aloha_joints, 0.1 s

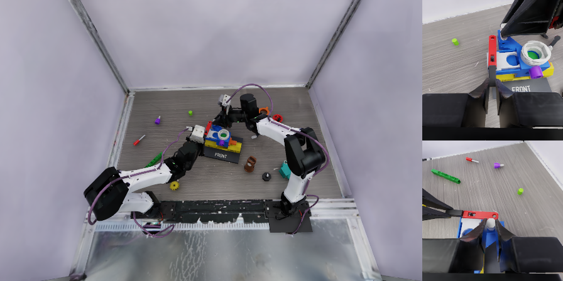R joints 26 105 69 11 -47 -19, 385 14 165, 23 93 -28, 97 -25 -1, 16. L joints -50 73 29 25 -29 -9, 293 77 139, 90 -33 -29, -34 -94 -1, 14. Camera -164 11 956, 49 2 -87, -1 -100 -3
[-0.870, 1.274, 0.505, 0.438, -0.499, -0.153, 0.15, 0.448, 1.827, 1.200, 0.185, -0.818, -0.328, 0.18]

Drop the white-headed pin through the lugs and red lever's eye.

[-0.845, 1.256, 0.511, 0.415, -0.435, -0.130, 0.00, 0.447, 1.777, 1.243, 0.125, -0.821, -0.325, 0.00]
